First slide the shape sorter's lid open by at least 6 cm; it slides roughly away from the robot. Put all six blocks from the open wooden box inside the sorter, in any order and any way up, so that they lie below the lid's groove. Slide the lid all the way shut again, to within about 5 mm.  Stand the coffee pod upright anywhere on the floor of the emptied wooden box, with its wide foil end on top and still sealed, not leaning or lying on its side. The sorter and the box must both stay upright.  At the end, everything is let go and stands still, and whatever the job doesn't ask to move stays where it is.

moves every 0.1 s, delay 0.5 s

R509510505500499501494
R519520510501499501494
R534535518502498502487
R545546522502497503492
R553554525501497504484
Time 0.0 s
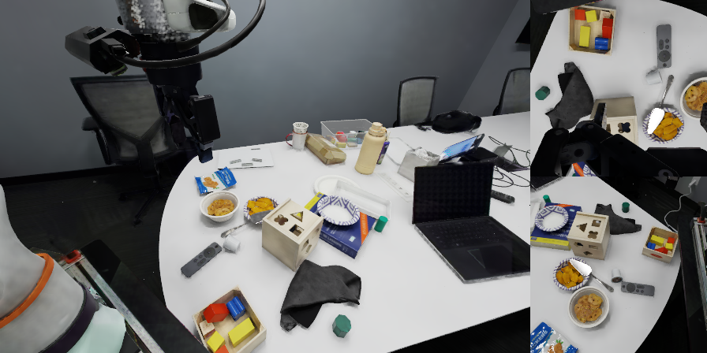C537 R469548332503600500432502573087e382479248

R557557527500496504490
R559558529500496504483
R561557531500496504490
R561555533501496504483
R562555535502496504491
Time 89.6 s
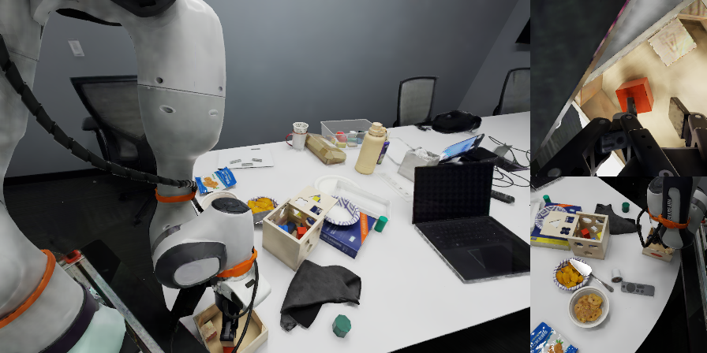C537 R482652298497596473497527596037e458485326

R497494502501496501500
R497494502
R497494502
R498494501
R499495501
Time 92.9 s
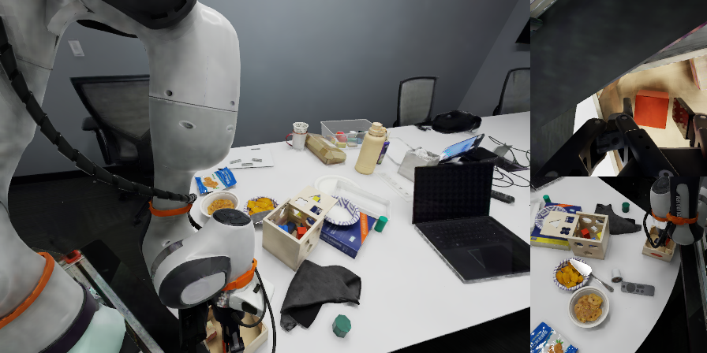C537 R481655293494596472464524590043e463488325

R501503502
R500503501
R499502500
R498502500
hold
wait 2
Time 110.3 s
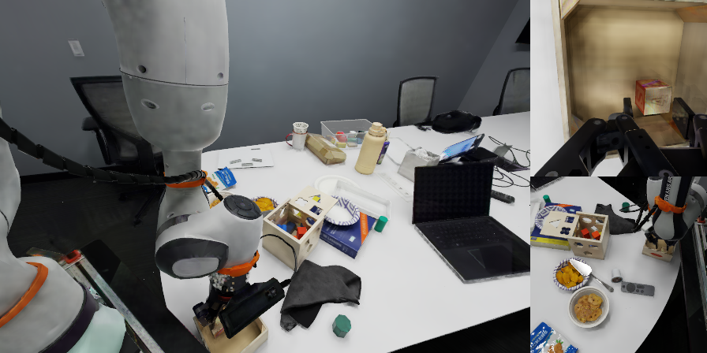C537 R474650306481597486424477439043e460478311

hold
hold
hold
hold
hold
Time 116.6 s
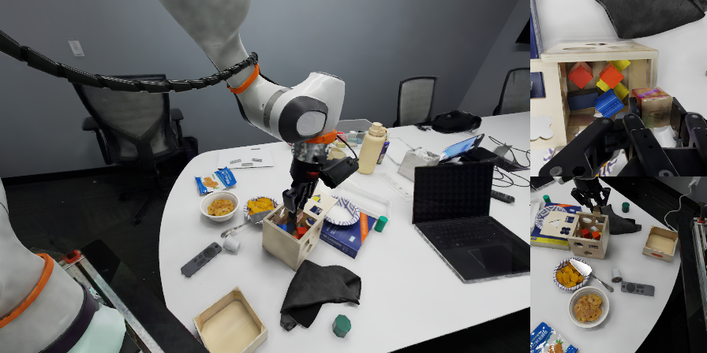C537 R524610358491599488434485426032e449473314

R497501509
R496501508
R495501508
R495502506
R496502504
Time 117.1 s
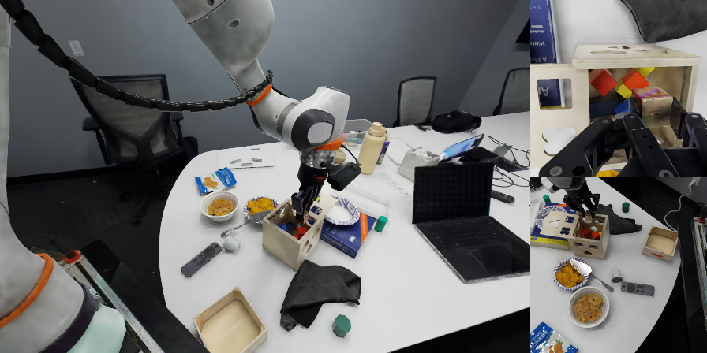C537 R529618363490598486436483425032e456480321

R497502502
hold
hold
hold
hold
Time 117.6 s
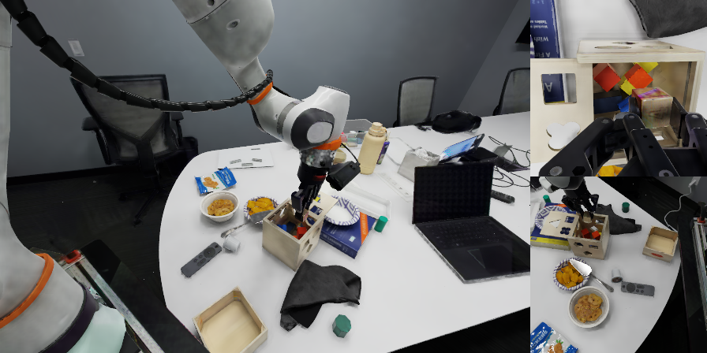C537 R528617364489599487436483425032e456480321

hold
hold
hold
R500513497500500501490
R499527496500500503490
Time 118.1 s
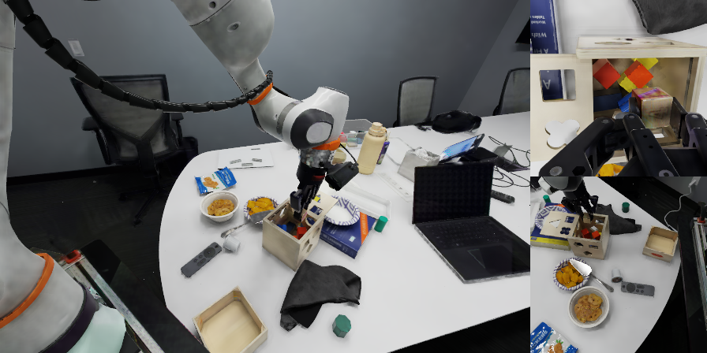C537 R528618365488598487436482425032e456481322

R498539495500500504490
R500547495500501504490
R503543497
R504536500
R504527503
R503521504
R502518504503500498490
R502517503503500498490
R500511502503500498490
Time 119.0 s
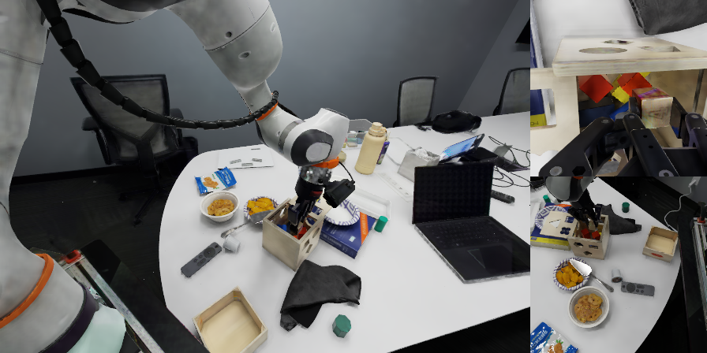C537 R525630362482597485437477426032e460487326

R497505501
R498502501503500498514
R498501502503500498508
R498501501503500498508
R498501501
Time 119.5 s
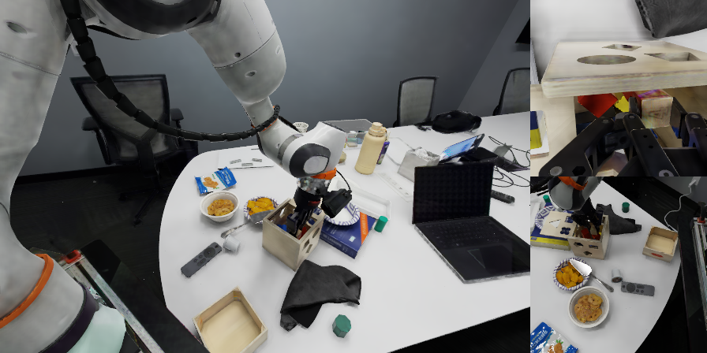C537 R525637361482597484437476426032e463491328

R498501501
R498501501
R497500500
R497498499
R498496499
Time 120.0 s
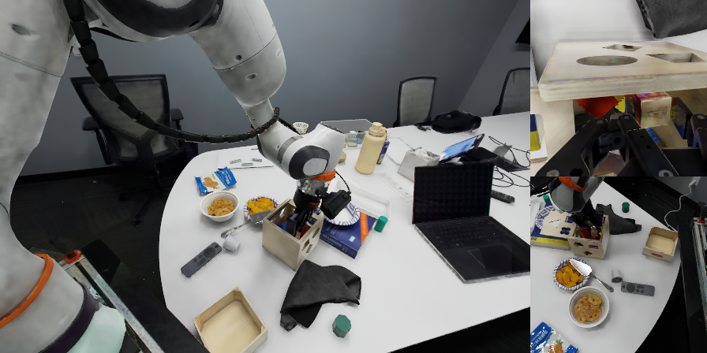C537 R525638361482597484437476426040e464491328

R499495500
R500496500
R500498500
hold
hold
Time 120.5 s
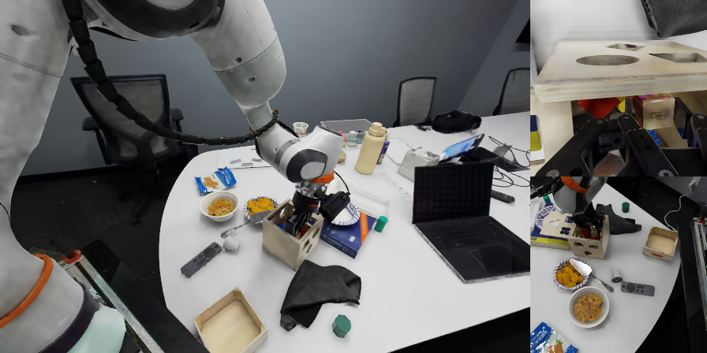C537 R525640361483598487437479426040e464491328

hold
hold
hold
R500494500
R500486500
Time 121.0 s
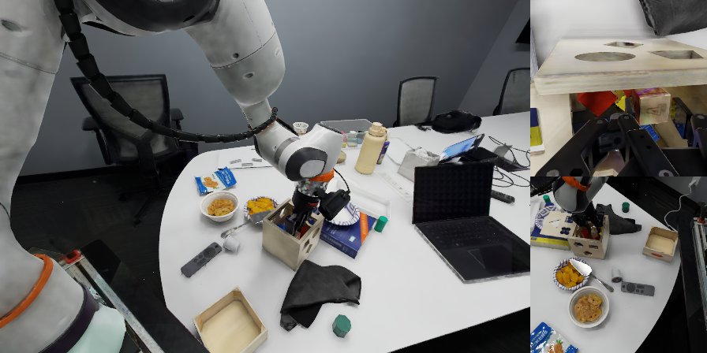C537 R524638361484598487436480425040e463489327

R502470502
R504455504
R506448507498504501500
R508446510497508500500
R508457510497520498489
R507470510496531496489
R504481510496538495483
R502487512496542496493
R503489515497543495486
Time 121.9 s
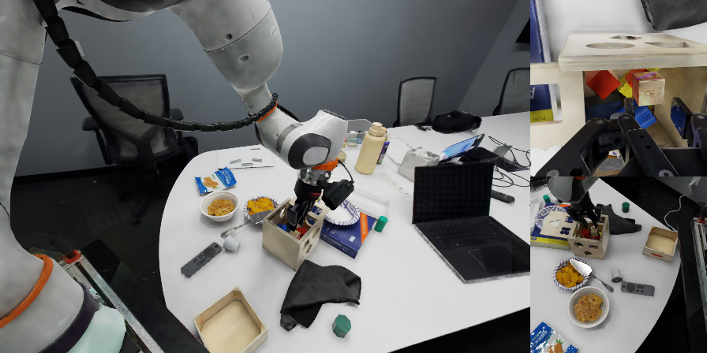C537 R526628364484598490436482426040e460486324

R505488517498544494492
R507488519498544493486
R507488519498544493493
R507489518498541493488
R507490516499538494494
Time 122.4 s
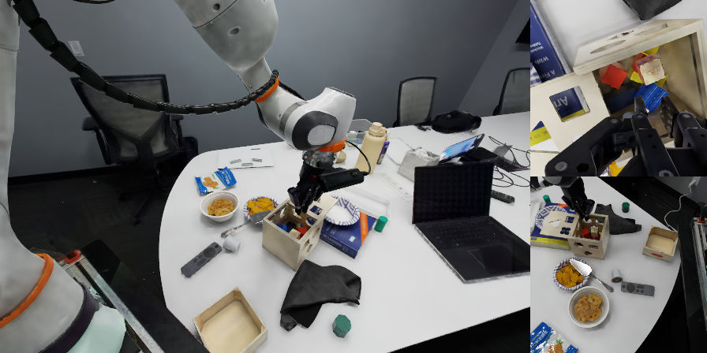C537 R528618368486599494412484456020e456481322

R505492512499526495495
R504495507499516497500
R503497504499509498500
R502498502500506499500
R502498502500504499500
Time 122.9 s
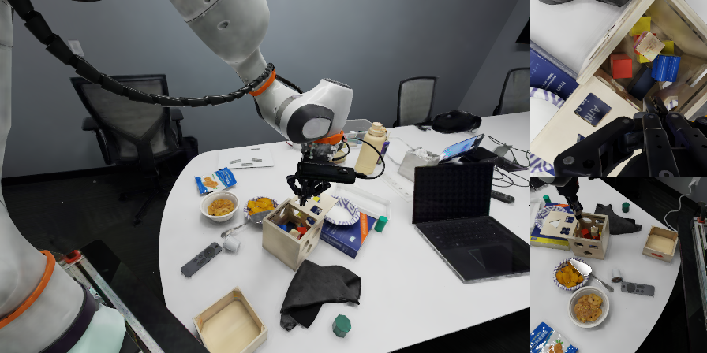C537 R530614374491600498401491506002e453481324

R502498503500504499500
R501498503500503499500
R501499503
hold
hold
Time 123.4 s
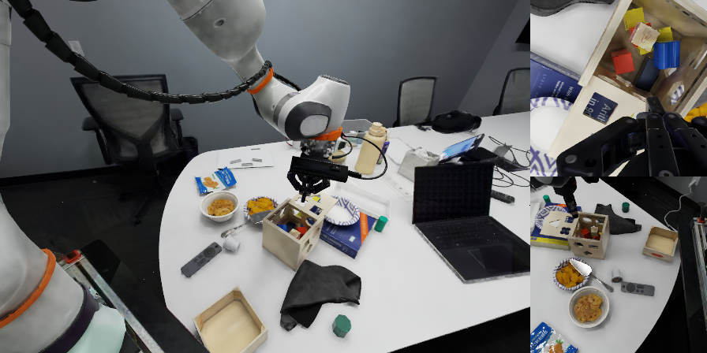C537 R531613376493600499402493521000e452480325

hold
hold
hold
hold
hold
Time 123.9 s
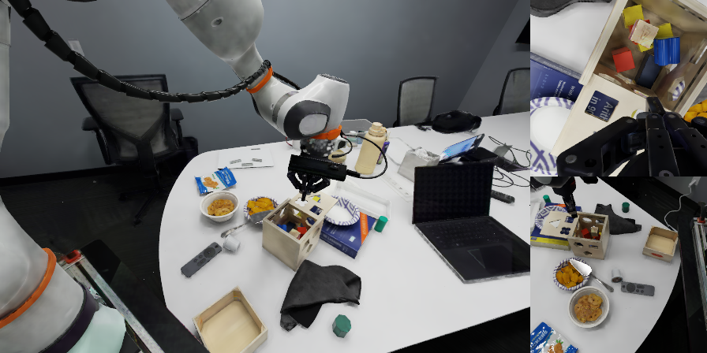C537 R531613376494600499403494524000e452481326

R511502513500505499500
R523504525499510498500
R539508543499518497500
R550514556498523497500
R556519562497525498500
R559522564497526498500
R553527556497523498500
R546531547497520499500
R532539531497513500500
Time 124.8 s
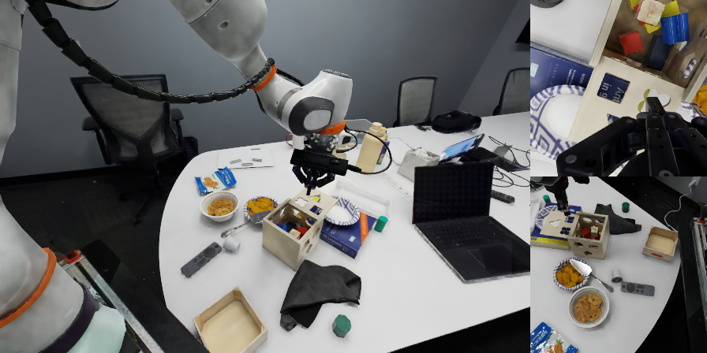C537 R538611383497600501407497536000e453484328

R522543518497507501500
R512543506497504502500
R506540498497502502500
R500527493498501502500
R496515490
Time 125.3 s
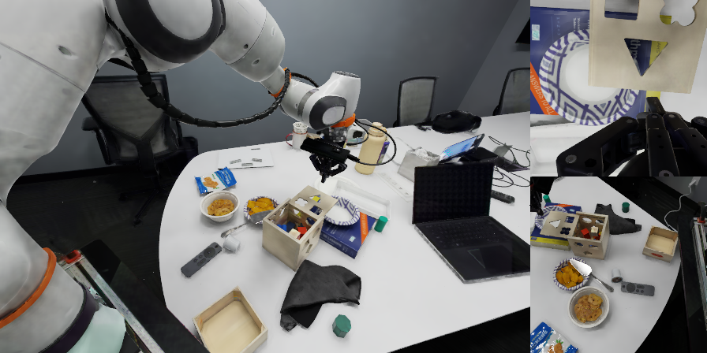C537 R555616404502600502421501562000e462503340

R493506487
R489502484
R479501474
R470500466
R461499458
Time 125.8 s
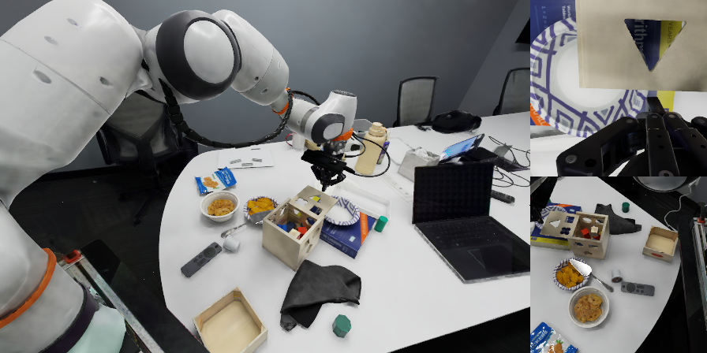C537 R557629406502600499424502565000e465514344

R454498453
R453497452500499503500
R454497453500498503500e482454479
R460497460500498502500
R466497468500498502500
